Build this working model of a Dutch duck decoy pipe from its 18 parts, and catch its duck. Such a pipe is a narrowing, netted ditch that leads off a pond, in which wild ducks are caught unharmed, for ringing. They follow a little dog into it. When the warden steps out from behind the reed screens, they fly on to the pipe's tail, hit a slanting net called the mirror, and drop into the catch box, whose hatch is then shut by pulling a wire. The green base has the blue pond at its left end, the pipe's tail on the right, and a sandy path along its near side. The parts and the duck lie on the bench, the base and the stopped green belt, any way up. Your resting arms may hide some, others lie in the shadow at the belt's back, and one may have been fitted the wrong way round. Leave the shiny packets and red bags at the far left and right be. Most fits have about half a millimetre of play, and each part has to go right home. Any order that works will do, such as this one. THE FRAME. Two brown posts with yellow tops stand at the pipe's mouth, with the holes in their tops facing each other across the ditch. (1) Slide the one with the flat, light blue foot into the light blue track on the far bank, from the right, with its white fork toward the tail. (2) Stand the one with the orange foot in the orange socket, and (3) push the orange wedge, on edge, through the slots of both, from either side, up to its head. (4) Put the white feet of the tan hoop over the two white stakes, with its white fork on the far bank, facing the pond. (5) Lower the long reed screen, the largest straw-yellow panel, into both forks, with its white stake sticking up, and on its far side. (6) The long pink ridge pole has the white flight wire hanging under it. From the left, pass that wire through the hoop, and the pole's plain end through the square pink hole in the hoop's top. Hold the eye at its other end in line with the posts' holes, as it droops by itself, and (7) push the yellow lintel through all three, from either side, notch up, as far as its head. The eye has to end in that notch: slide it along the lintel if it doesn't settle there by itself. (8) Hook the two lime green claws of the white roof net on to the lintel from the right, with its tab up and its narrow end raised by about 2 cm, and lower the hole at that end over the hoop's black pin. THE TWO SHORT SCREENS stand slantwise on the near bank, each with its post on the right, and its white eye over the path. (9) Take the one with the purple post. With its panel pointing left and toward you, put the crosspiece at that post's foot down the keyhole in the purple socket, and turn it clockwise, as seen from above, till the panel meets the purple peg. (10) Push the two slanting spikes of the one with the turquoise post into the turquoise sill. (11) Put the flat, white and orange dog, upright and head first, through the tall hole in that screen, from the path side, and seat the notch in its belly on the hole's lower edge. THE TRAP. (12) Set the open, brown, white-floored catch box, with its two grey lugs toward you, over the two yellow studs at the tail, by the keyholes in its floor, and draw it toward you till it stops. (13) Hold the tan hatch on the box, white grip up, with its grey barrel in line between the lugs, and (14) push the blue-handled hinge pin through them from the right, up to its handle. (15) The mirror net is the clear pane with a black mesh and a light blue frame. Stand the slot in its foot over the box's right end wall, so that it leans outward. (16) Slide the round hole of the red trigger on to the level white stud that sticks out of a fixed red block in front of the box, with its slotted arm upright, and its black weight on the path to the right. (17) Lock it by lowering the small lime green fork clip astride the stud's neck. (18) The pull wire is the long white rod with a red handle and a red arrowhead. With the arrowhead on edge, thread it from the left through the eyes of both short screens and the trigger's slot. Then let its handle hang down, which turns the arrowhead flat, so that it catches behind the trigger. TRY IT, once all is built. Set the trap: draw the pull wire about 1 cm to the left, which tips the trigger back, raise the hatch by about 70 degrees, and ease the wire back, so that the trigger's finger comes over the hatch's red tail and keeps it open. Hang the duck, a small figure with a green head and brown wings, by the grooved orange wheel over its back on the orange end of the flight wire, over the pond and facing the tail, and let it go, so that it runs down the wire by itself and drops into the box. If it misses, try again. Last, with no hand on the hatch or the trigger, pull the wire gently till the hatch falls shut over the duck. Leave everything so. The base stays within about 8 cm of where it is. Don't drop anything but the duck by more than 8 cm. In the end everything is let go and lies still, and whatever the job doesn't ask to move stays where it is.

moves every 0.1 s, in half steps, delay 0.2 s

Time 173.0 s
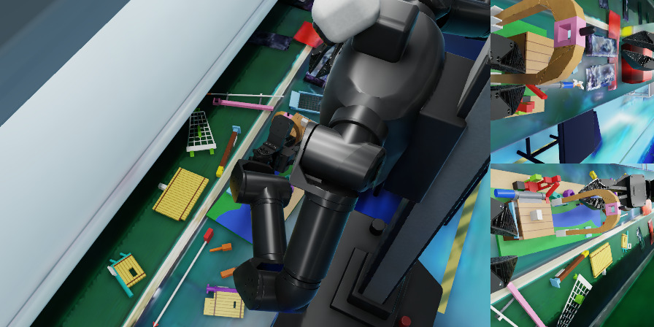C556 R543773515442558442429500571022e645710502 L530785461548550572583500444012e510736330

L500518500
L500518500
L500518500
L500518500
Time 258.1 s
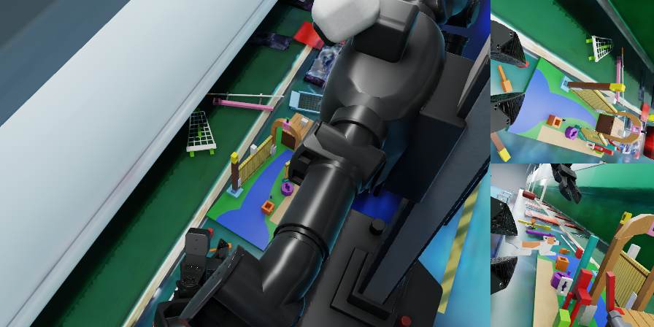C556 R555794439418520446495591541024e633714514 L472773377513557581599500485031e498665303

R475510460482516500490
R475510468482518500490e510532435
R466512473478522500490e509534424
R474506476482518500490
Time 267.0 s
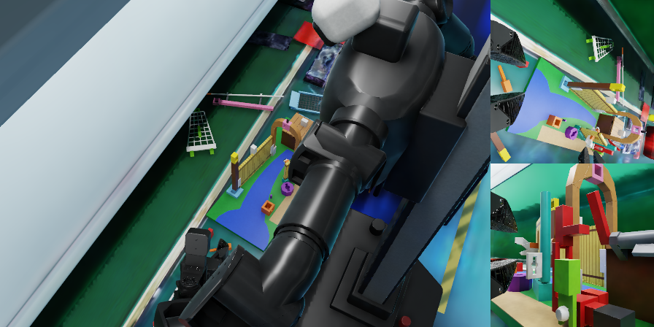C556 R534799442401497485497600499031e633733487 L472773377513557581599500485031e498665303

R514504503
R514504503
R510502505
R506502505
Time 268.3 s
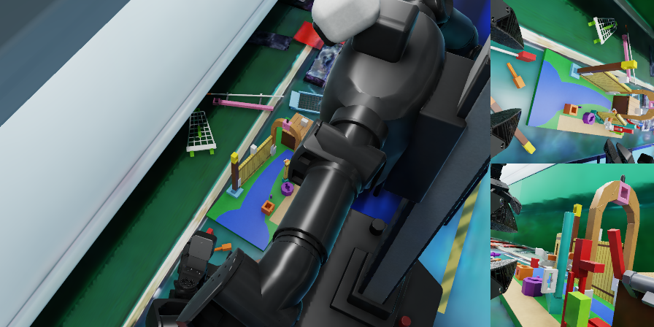C556 R540795437404502473497598518031e636728492 L474777373522562575594508466073e497668303

R519470508530476501500 L500520480494534520500
R519470518530478501500 L500520480494534520500
R517470530530478503500 L500520480496532520500
R517472536528476502500 L502520480496532520500
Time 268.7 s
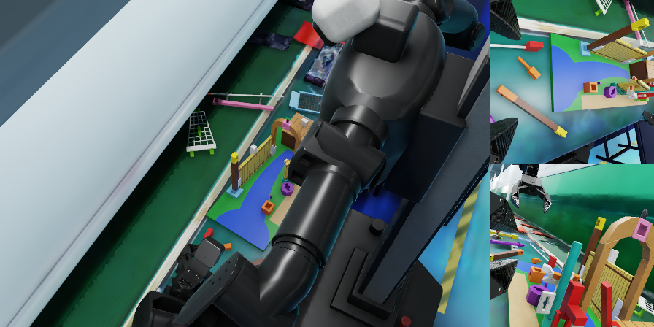C556 R545790438410511458493592538031e636720505 L476782367531569565580518443088e496672303

R514474549530476505500 L502520480494532520500
R511474559530476505500 L500518482494532520500
R508476565530478505500 L500516482496532520500
R506478569528478504500 L499516484496530518500
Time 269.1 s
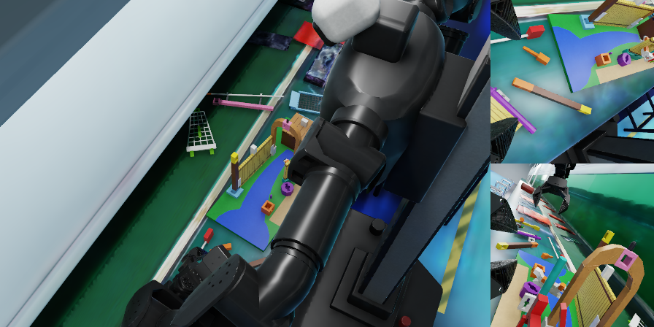C556 R549785446418519447484582554032e633708519 L477786362535577554561525425088e496675304

R504484547518486504500 L499510492497518512500
R502488548518486504500 L501508494497518510500
R505486557522482504500 L503512486497524514500
R501488558522484504500 L503510490499522512500
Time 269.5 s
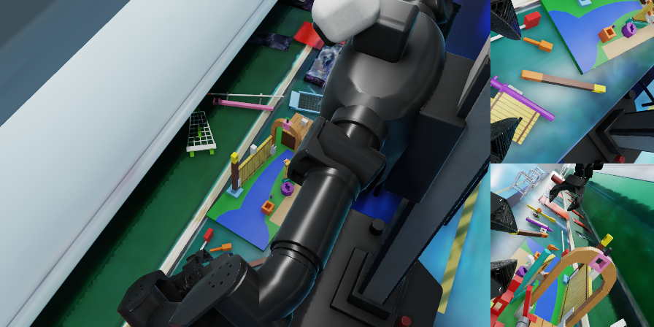C556 R550781458424527440474572565032e627695530 L478790358536582545544527414088e495675304

R501486556520486506500 L505510492497520510500
R502488564520484506500 L503512490497522512500
R500490566520484506500 L503512492497522514500
R498492570520486506500 L503512490497522514500
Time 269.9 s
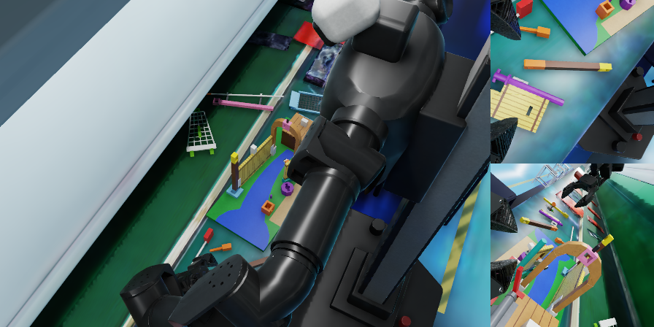C556 R551779469430533437465561571032e622685536 L479793355535586536527528408088e495675304

R498492572522486506500 L503510488497522512500
R496494574522486506500 L503510488497522512500
R496494572521484508500 L503512488497522514500
R494496574523484508500e469470511 L505512486497522514500
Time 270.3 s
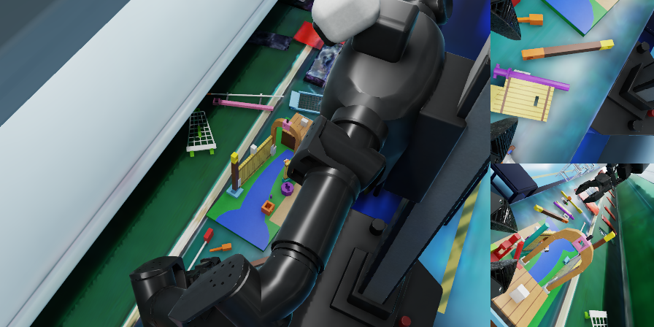C556 R551777483436540435455550574032e616676540 L479796352532590528509527404088e495675304

R492496570521486508500e469472509 L507512487497522512500
R494498566521486508500 L505506492497512506500
R494498566523486508500
R491496561521488508500
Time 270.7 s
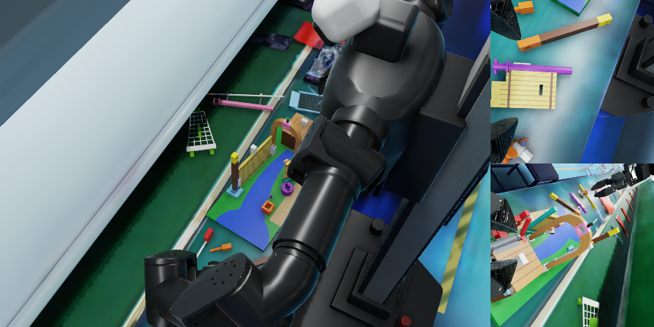C556 R550776497440546435445535576032e611670541 L480799349528594522493525403088e496673304

R487494551519488508500
R489494539517490508500
R487494533515492507500
R490496527513494507500
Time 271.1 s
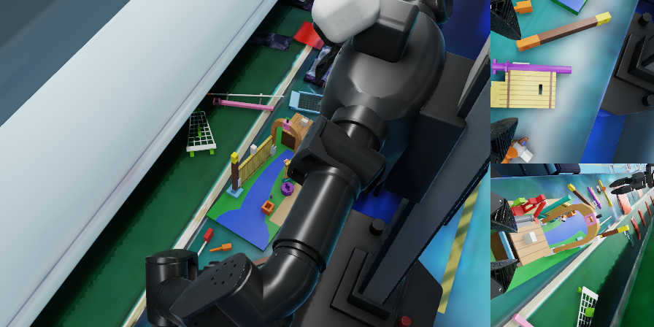C556 R548775508443552436437522575032e609667542 L480799349528594521492524403088e496673304

R490498521510496505500
R491496513510496505500
R491496509511494507500
R489494507511496507500
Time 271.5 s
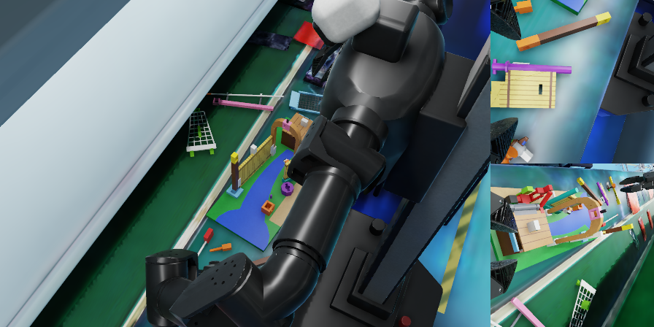C556 R546775513443555439433513573032e609665542 L480799349528594521492524403088e496673304

R489494507510496505500
R492494505510496505500
R492494505509496507500
R494496503506498505500
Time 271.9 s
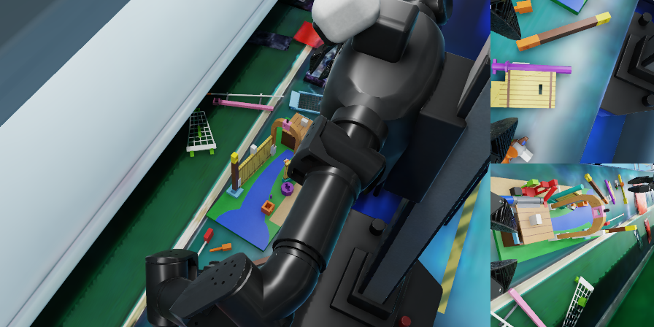C556 R544774515443557441431505572032e608664542 L480799349528594521492524403088e496673304

hold
hold
hold
hold
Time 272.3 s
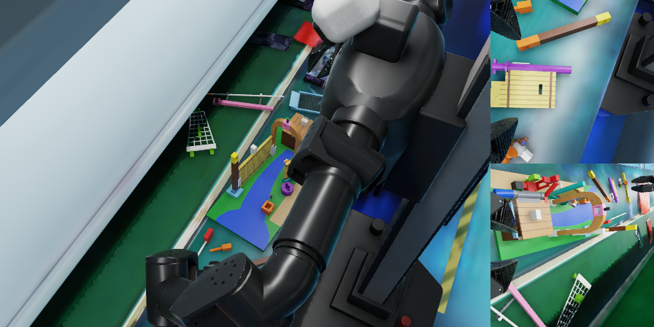C556 R543773515442557442430501571032e608663542 L480799349528594521492524403088e496674304

L504530502
L508554505
L515560507
L511550507
L508540505
L508532503
